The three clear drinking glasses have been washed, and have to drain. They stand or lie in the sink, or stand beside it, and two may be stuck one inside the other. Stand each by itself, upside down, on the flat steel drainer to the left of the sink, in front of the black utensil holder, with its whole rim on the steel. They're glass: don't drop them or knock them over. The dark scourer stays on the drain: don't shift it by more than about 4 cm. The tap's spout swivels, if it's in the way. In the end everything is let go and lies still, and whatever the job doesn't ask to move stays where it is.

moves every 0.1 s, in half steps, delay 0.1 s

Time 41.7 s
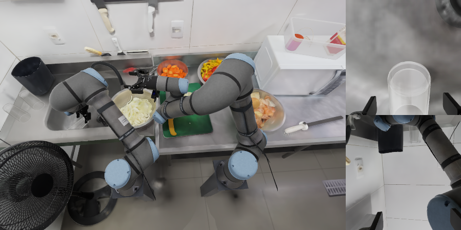C560 R433668398401500515485500401088 L319790400468582452584500445088

L491530481
L494516487
L497508492
L499504494
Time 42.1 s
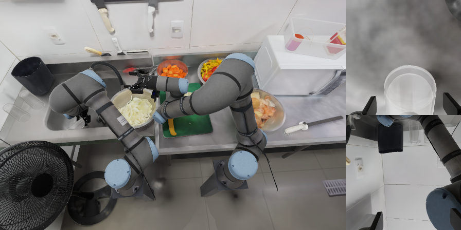C560 R433668398401500515485500401088 L317795398468582452584500445088

L499504496
hold
hold
hold
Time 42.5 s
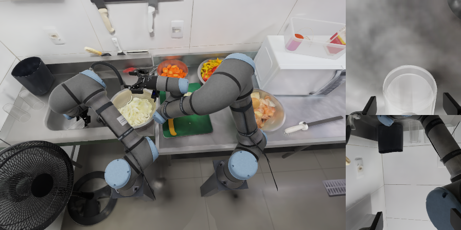C560 R433668398401500515485500401088 L317795397469582452584500445088

hold
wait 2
L502498502500500502460
L502498502500500502460
L502498500500500500460
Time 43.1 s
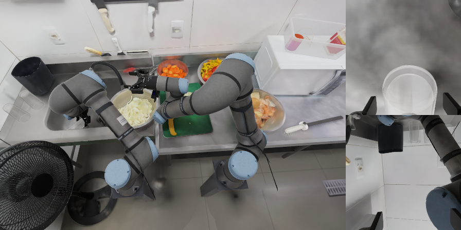C560 R433668398401500515485500401088 L317795397468582452584500445088

L502500500
L500500500500500500460
L500500500500500500460
L500470500500500500460
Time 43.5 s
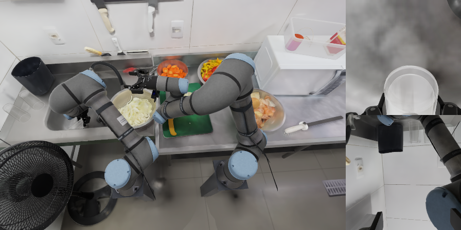C560 R433668398401500515485500401088 L317795397468582452584500445061

L500440500500500500460
L492390511509484495490
L482348526517470492490
L469320532532446488490
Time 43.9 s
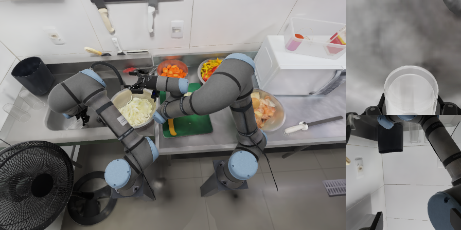C560 R433668398401500515485500401088 L317790397470582452585500447061

L458302539545424484490
L453302532554408485490
L450306527560398486490
L447318517566394493490
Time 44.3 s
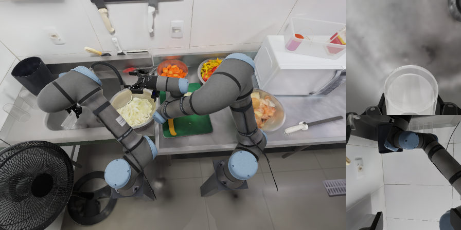C560 R433668398401500515485500401088 L313769401487591460596501472061

L446328511567392499490
L443338500568390507490
L440346494567390513490
L440356484565390523490
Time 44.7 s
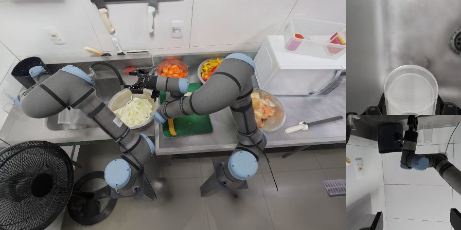C560 R433668398401500515485500401088 L307749403501599484598502517061

L437362475563390529490
L434368467560390536490
L433372459555390542490
L430378448550390549490
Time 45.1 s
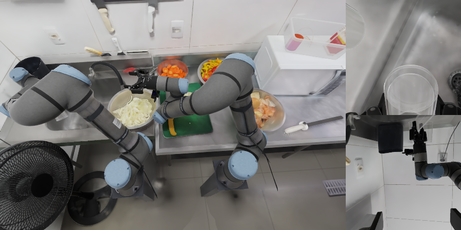C560 R433668398401500515485500401088 L299733401491599508580502560061

L427380442543390554490
L425386429536390559490
L422390421530390563490
L418396408523390566490
